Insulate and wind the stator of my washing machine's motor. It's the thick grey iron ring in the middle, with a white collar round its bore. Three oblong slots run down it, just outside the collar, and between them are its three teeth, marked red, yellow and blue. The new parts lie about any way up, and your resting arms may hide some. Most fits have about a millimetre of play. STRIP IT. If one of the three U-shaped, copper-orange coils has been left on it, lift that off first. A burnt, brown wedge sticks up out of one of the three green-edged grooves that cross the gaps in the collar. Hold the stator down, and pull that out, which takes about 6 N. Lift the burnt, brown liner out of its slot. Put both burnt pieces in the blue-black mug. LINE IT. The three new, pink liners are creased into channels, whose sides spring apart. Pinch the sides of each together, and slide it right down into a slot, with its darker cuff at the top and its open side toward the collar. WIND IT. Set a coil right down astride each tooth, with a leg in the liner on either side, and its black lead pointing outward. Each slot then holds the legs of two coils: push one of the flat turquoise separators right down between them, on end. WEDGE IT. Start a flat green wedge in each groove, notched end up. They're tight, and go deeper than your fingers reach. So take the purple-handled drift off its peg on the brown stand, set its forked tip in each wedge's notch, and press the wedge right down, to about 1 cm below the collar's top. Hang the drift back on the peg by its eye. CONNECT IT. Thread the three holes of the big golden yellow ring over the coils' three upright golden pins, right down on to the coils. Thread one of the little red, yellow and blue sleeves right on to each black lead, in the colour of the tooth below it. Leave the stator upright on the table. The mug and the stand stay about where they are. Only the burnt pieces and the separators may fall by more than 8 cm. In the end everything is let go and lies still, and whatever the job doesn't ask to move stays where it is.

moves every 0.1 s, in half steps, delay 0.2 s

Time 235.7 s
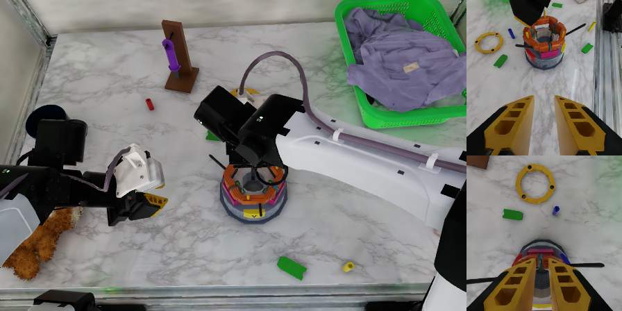C563 R505650330500590543600500502016 L464644305572567518529495404026

R507404459519494504500 L506486589408418503505
R514394435539486507500 L504492589401410507505
R533404402549480507500 L503502583399406509506
R541418396553476508500 L502510580400404513500
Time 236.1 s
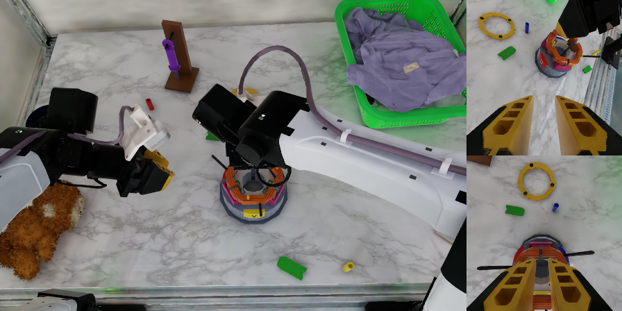C563 R506645325498591542600499505016 L467640318570570516551466421029

R535440405554474512500 L504524569403402514500
R531454411551474515500 L506534562405400516500
R525488420545474516500 L506548552406396520500
R519514430539474520500 L507556546408394521500
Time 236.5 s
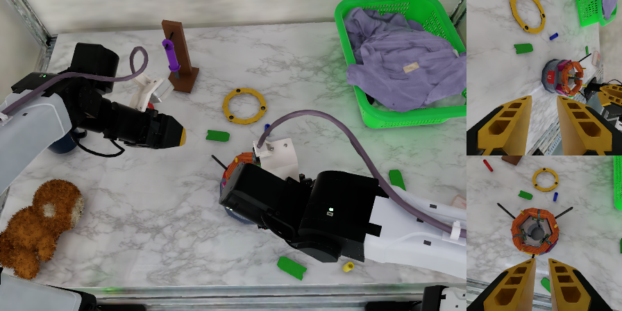C563 R513638302486582555597499525016 L470639333564576512576441471033

R515522458531484517500 L508562543411392525505
R505512478526490514500 L508562541414392528505
R490482502520500516500 L506564544419388531500
R486468511518504516500 L503564540421388533500
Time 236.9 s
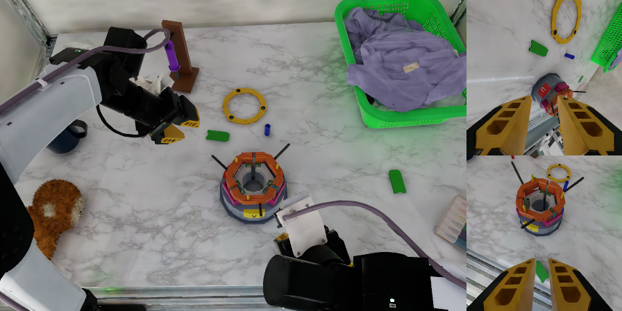C563 R520647287473575560590497544016 L475646342555584505575448541037

R486462518516508515500 L506566542428388533500
R490466517515508513500 L507566546432388534500
R491468516515508511500 L506572536444408534500
R493470516512506509500 L502576524454428531500
